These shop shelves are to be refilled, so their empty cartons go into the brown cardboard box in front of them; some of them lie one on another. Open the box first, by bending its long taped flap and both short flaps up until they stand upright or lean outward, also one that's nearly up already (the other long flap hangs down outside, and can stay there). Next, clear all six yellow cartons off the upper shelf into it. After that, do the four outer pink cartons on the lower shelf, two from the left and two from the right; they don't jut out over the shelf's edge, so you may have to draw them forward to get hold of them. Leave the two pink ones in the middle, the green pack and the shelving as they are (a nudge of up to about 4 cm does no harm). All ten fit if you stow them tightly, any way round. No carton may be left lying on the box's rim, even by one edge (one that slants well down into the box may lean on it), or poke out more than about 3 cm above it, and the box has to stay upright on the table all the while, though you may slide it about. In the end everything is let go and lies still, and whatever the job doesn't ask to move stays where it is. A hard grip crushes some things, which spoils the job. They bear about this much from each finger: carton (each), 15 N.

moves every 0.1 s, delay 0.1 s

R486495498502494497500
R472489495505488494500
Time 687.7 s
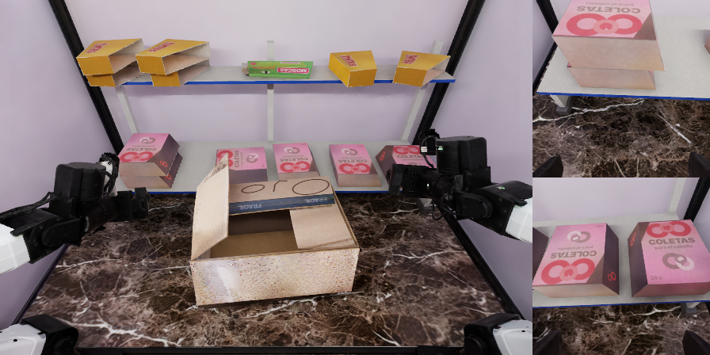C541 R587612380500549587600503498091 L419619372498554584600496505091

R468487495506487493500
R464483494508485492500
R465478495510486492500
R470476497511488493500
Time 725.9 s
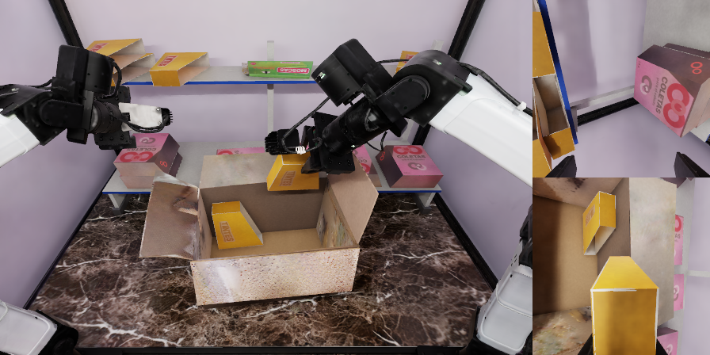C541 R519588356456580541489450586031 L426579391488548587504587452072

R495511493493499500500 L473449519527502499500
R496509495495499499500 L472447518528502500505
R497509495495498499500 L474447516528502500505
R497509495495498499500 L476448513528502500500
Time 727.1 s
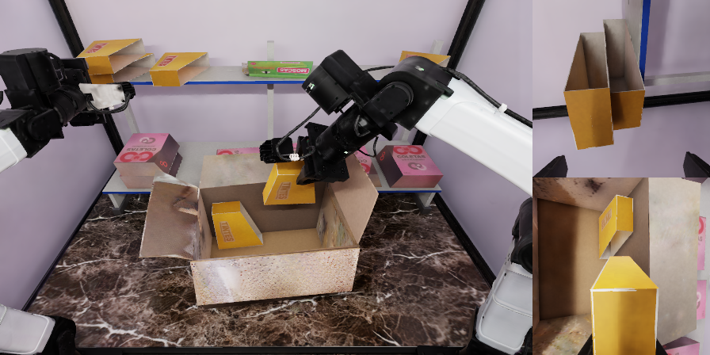C541 R517591353455583533488458590031 L405564406487511598500599489085

L493472499512501500500
L493474500512501500500
L495478499510501499500
L498481499509500499500
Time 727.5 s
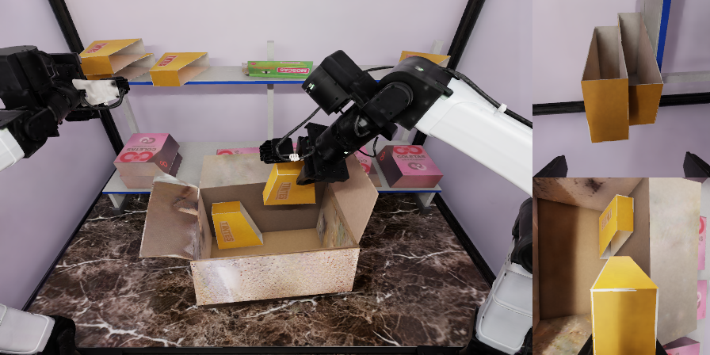C541 R517591353456583533488458590031 L402561406487505599500600495085

L501483498507501499500
L501483498507500499500
L501484497506500499500
L501484497506500499500
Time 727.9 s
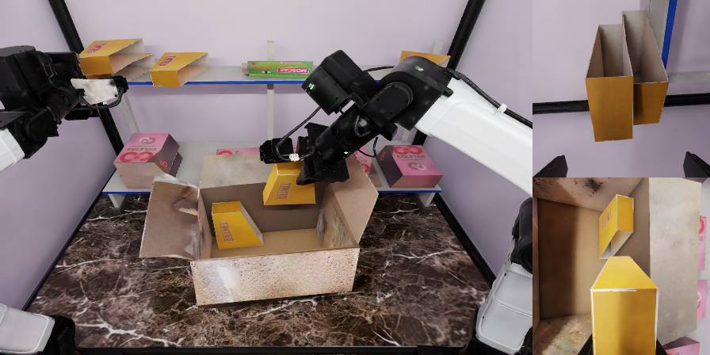C541 R517591353456583533488458590031 L402560407487503599500600497085

L501486497505500499500
L501488497504500499500
L501490497503500499500
L500492497
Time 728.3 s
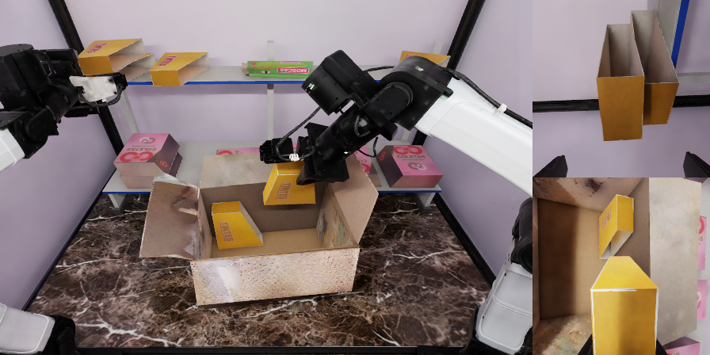C541 R517591353456583533488458590031 L402558407487500599500600500085

L500494497
L500494497
L500494497
L500495497
L500495498
L500495498
L500495498
L499496498
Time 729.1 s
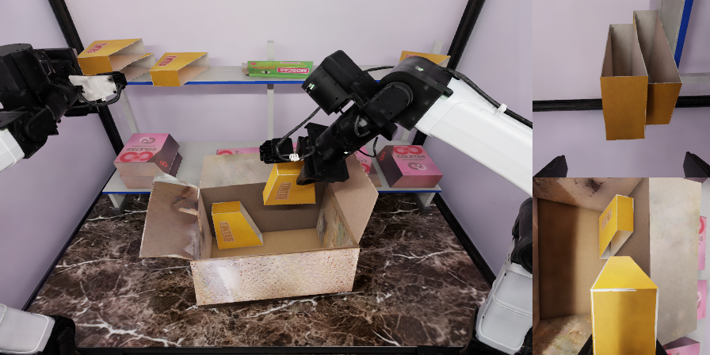C541 R517591353456583533488458590031 L402557407487500599500600500085

L500496498
L500497499
hold
hold
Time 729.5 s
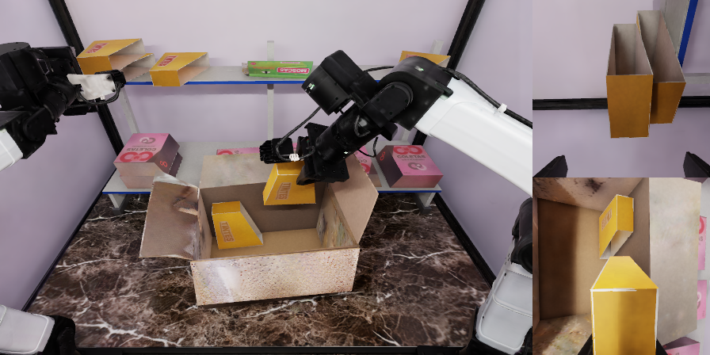C541 R517591353456583533488458590031 L402556406487499599500600501085

hold
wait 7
R500514506498500498500 L499501511
R501528511496501496500 L498501521
R500526510496501497500 L498502521
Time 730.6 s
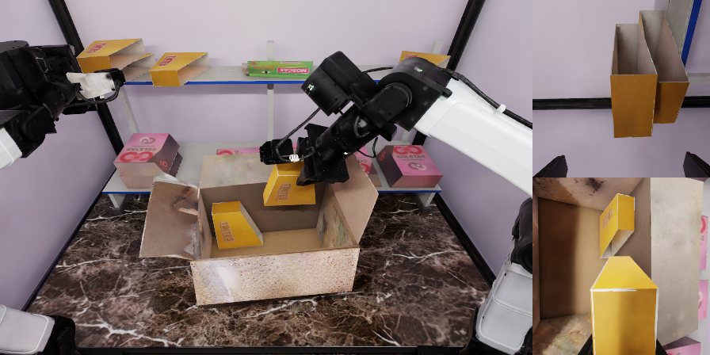C541 R518593353457584533488459590031 L402555406487498599501600503085

R498529515496501497500 L498509528
R495531518496500498500 L497511530
R493528516496500499500 L497506525
R493537518495500497500 L496505527
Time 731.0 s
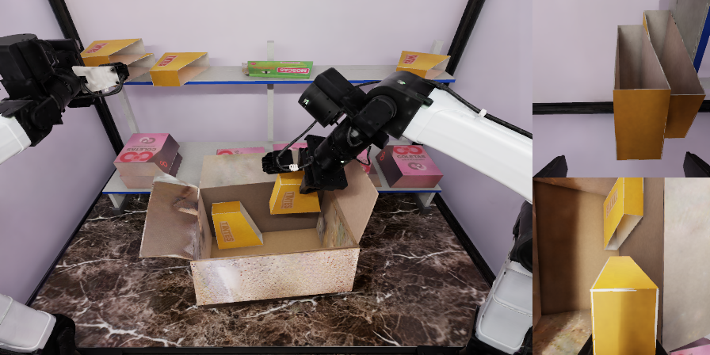C541 R520601356462587530488463592031 L402555413487499599501600501085

R492541519494500497500 L495505529
R492534515495499498500 L496502524
R493538517494500497500 L496506520500500500487
R493540518494500497500 L497507514500500500487
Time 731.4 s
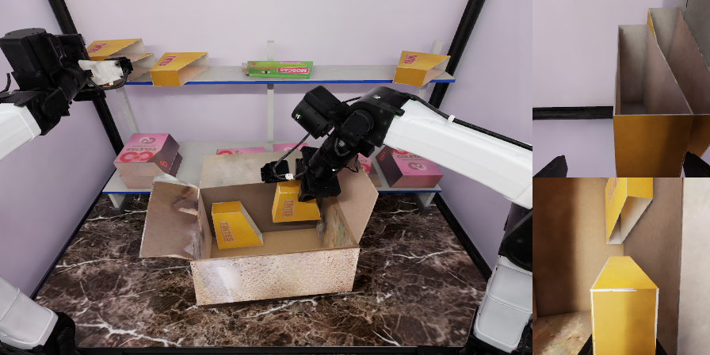C541 R520611360466590526488468594031 L402555420487499599501600501083

R494532515495499498500 L497503510501500500492
R495537515494499497500 L497503509501500500472
R496537515494499497500 L497504508500500500472
R496538515494499498500 L497505508500500500467
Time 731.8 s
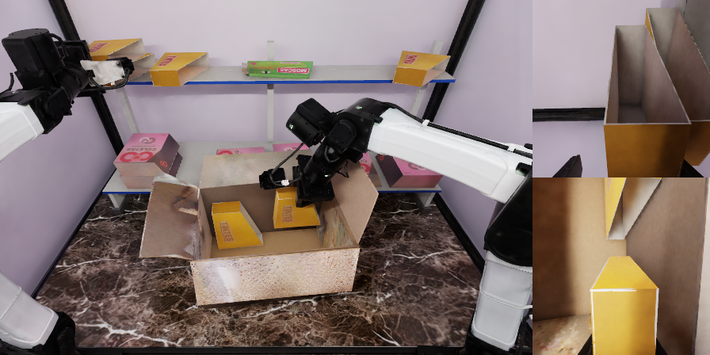C541 R520619363469592523489473595031 L402555421487499599501600501054

R497539515493499498500 L497505508500500500484
R497535513494499499500 L497505507500500500489
R496530511495498500500 L498503504
R496528509495498500500 L499502502
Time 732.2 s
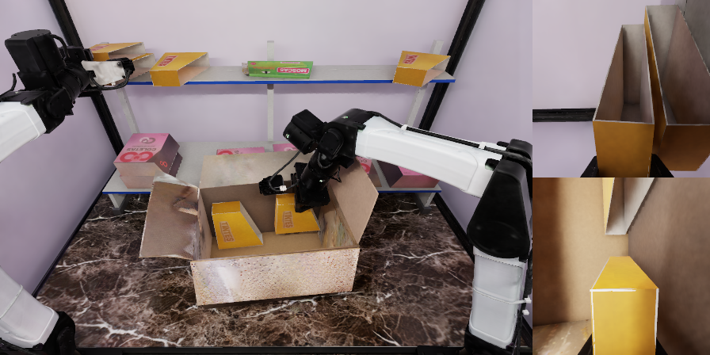C541 R520628367472594519489477597031 L401556422486499599501600501032

R497528509495498500500
R497523507495498500519 L500492496
R497519505496498500519 L500483492
R497513502497498501513 L509480480498501499500
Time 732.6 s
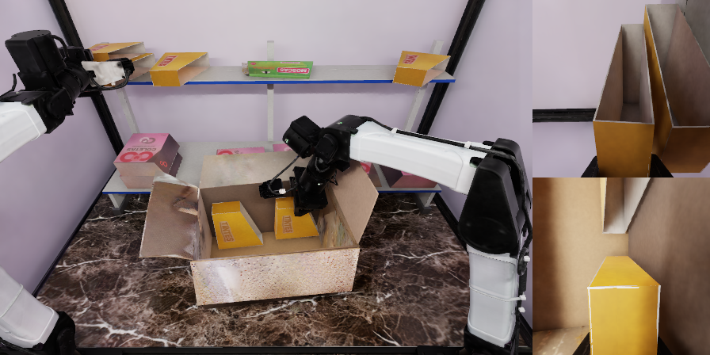C541 R520632369472595516488480597042 L401555423486499599501600501032

R497511501497498501500 L518481470495501498500
R497511501497499501500 L526488460492502497500
R497511502 L523488464494502498500
R499504501 L522484459495502497500
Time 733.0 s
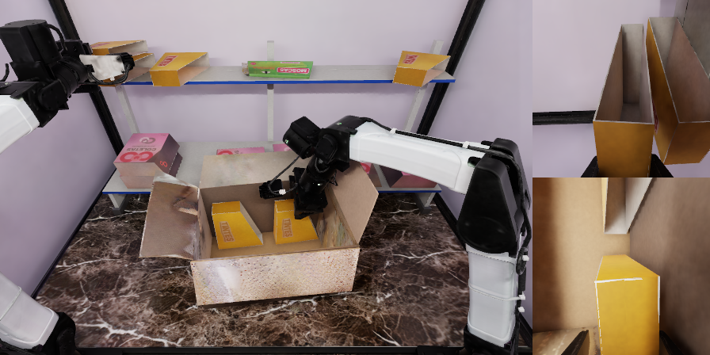C541 R520633369472595516488480597049 L404553419488502599502600498032

R502497501 L519486458494500497500
R504490500 L524490454491500496500
R506484500 L530493451490502496500
R508478499 L527495449490501496500
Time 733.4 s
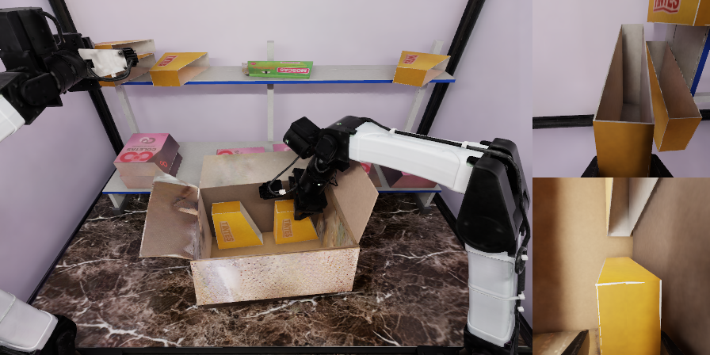C541 R520633368470595513487482598049 L413548408493508599505600492032

R509473499 L524499449489500496500
R512463495505501498500 L524507451487500497500
R515454492509502498500 L524513453486501497500
R519446488513504497500 L523518455484500497500
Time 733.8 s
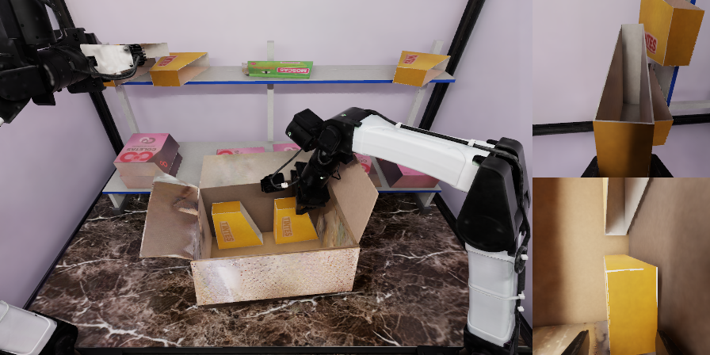C541 R521629369470594514488482598049 L424546396498516599508598484032

R517449490512504498500 L512516465488499498500
R516444492515504499500 L511517466488499499500
R517444497516505499500 L512521466487499499500
R521442500517507498500 L519524462485500498500
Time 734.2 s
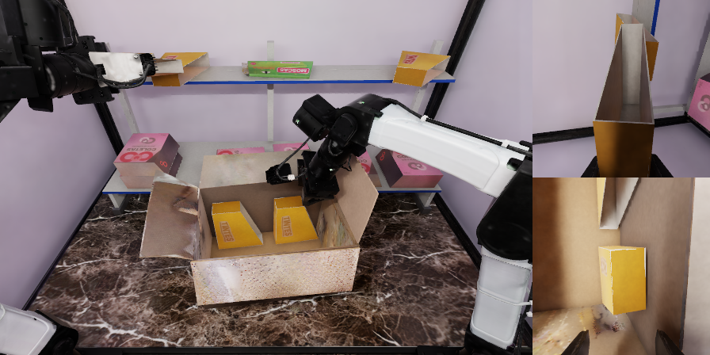C541 R524618368471593524488472595049 L431550387502528596510596472032

R518451499514506499500 L514516468489500499500
R519448502515507499500 L511519470488499499500
R522448504516507499500 L511524470487498499500
R524444507519508499500 L518528467485499499500
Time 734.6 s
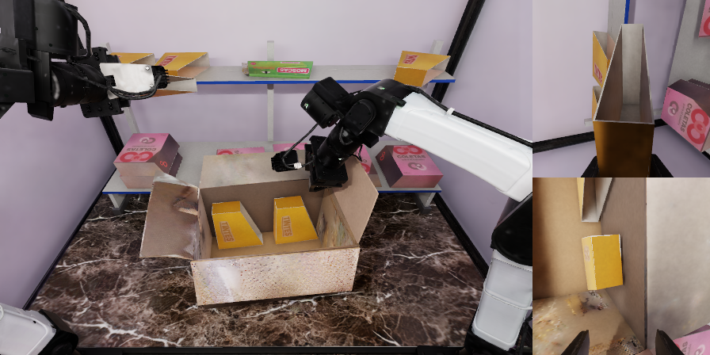C541 R527608370473589536491461592049 L439555379506538592512592462032

R527441509521508499506 L524532466483501499500
R531440511522508499506 L523534468482500500500
R532439514522508499500 L521536469482500501500
R534444517522508498505 L521536468482500501500
